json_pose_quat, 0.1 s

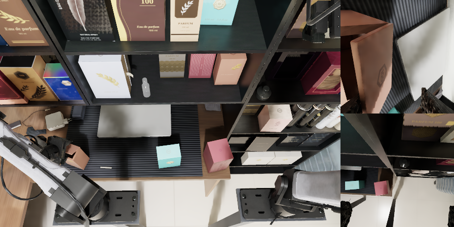R 276 -272 769, 47 0 -88, 0 -100 0, 94. L 267 447 188, 53 -26 -81, 77 -25 59, 51. Camera -88 49 1132, 47 -1 -89, -2 -100 0
{"right": {"position": [0.276, -0.272, 0.769], "rotation": [0.001, -0.970, 0.001, -0.244], "gripper": 0.094}, "left": {"position": [0.267, 0.447, 0.188], "rotation": [0.272, 0.777, 0.548, 0.148], "gripper": 0.051}}

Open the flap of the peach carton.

{"left": {"position": [0.295, 0.453, 0.210], "rotation": [0.257, 0.780, 0.546, 0.165], "gripper": 0.050}}
